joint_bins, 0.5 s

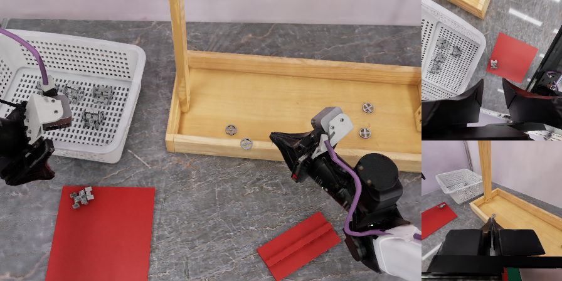R joints 19 84 25 58 -23 -1, 353 -109 160, 74 68 -1, 68 -74 0, 0. L joints 10 84 77 -72 35 72, 287 285 177, 24 -54 -81, -91 -41 1, 45. Camera -23 -3 841, 47 2 -88, 3 -100 0

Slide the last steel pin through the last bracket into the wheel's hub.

128 128 128 128 128 128 0 126 141 143 122 114 54 138
